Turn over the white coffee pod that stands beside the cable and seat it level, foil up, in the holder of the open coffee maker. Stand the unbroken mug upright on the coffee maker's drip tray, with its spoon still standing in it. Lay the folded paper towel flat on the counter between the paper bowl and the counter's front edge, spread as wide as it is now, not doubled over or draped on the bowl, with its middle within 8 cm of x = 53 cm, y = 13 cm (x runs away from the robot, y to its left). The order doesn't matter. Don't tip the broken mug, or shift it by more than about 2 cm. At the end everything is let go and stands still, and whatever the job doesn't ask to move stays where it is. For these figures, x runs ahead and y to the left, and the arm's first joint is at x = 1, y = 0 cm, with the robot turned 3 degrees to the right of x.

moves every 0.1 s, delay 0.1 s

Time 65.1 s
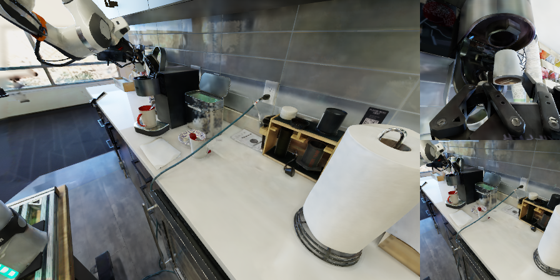C533 R404529484521564574404500528050e375473326

hold
R502505501
R503510502500500501490
R505514504
R506517505
R505517505
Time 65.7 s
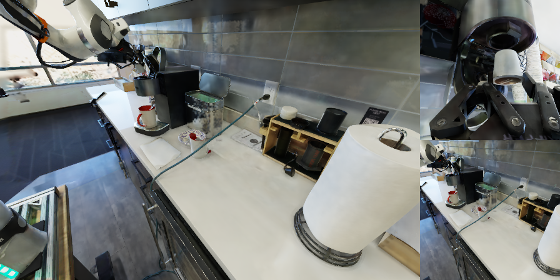C533 R405531484522565573404500529050e375473326

R503516505
R501514505503499501490
R500513505503499501490
R500513505504499501490
R499514504503499501490
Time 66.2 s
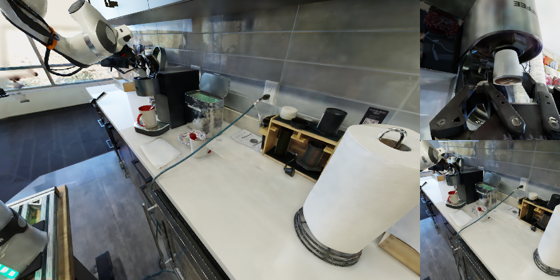C533 R406538485523566572405500530050e378475328

R499515504503498501490
R498515503503498502490
R497514503503498502490
R497511502503498501490
R497510502503498501490
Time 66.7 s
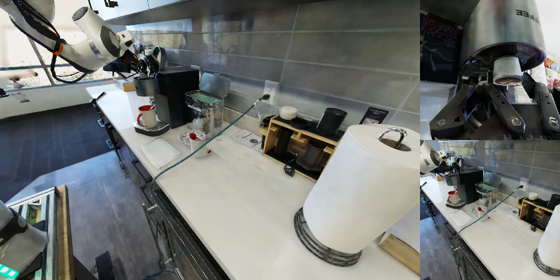C533 R407542485522566572405500530050e380476330

R497510502503498501490
R498511502503498501490
R498510501503498501490
R498508501503498501490
R498506501503498501490
